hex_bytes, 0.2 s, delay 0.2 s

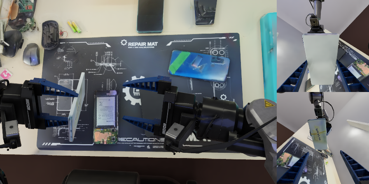R -97 646 101, -98 2 19, 12 -72 69, 89. L -225 645 91, 98 19 -8, -20 73 -65, 72. Camera 852, -11 98 19, 99 12 0

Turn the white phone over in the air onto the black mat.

80D80485682D84080B1E08237DE82385F83A7DDAFE
